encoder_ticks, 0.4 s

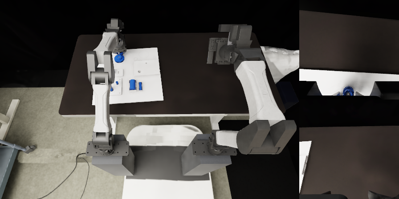R joints 0 71 72 -41 -1 0, 335 -250 237, 77 1 -64, 0 -100 -1, 72. L joints -3 142 124 -38 -5 -8, 578 230 26, 55 7 -83, 12 -99 0, 30. Camera -192 38 848, 47 1 -88, 0 -100 -2
2047,2856,2867,1579,2040,2051,72,2014,3667,3456,1615,1986,1955,30

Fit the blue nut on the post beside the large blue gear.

2047,2856,2867,1579,2040,2051,73,2013,3614,3513,1514,1988,1959,30
